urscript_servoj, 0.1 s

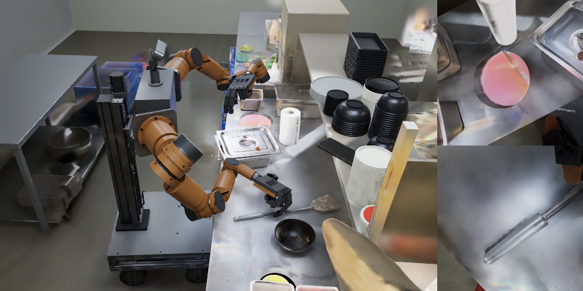R joints 128 -95 34 62 -48 -113 -103, 597 -388 30, -12 -14 -98, -29 95 -10, 36, tips -96 -77 146, -94 -112 148, -71 -130 147, -37 -91 43, -19 -109 35. L joints -117 -52 -101 87 -126 -104 -101, 462 288 237, 7 2 -100, 13 -99 -1, 151, tips -94 47 167, -184 208 115, -160 232 111, -37 90 43, -19 109 34. Torso joints 500. Base. Camera 265 -1718 1324, 4 82 -56, 100 -4 0
servoj([2.2302, -1.6647, 0.5902, 1.0853, -0.8460, -1.9714, -1.8036]) # right
rq_move(193) # right
set_thumb([-0.096, -0.077, 0.146]) # right
set_index([-0.094, -0.112, 0.148]) # right
set_middle([-0.071, -0.130, 0.147]) # right
set_ring([-0.037, -0.091, 0.043]) # right
set_little([-0.019, -0.109, 0.035]) # right
servoj([-2.0453, -0.9006, -1.7563, 1.5258, -2.2007, -1.8181, -1.7592]) # left
rq_move(0) # left
set_thumb([-0.094, 0.047, 0.167]) # left
set_index([-0.184, 0.208, 0.115]) # left
set_middle([-0.160, 0.232, 0.111]) # left
set_ring([-0.037, 0.090, 0.043]) # left
set_little([-0.019, 0.109, 0.034]) # left
set_torso([0.500])
set_base([0.000, 0.000, 0.0000])

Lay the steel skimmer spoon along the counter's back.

servoj([2.2281, -1.6656, 0.5895, 1.0788, -0.8451, -1.9678, -1.7964]) # right
rq_move(194) # right
set_thumb([-0.096, -0.076, 0.147]) # right
set_ring([-0.038, -0.091, 0.042]) # right
set_little([-0.019, -0.109, 0.034]) # right
set_thumb([-0.094, 0.046, 0.167]) # left
set_index([-0.183, 0.207, 0.115]) # left
set_middle([-0.159, 0.232, 0.112]) # left
set_little([-0.019, 0.110, 0.034]) # left
set_base([0.000, 0.000, 0.0002])
